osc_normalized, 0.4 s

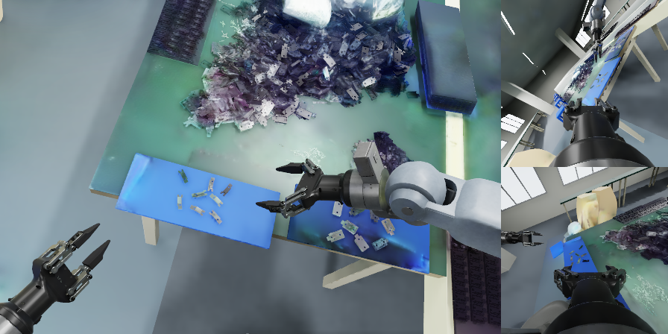R 444 -10 73, 28 71 -65, 80 -54 -25, 103. L 346 308 88, 75 -60 -26, -56 -37 -74, 40. Camera 149 198 853, 39 -21 -90, -8 -98 19

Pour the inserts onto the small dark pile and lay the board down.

[-0.074, -0.238, 0.003, 0.006, 0.011, 0.043, -1.00, 0.047, -0.045, -0.102, 0.098, -0.223, -0.174, 0.22]
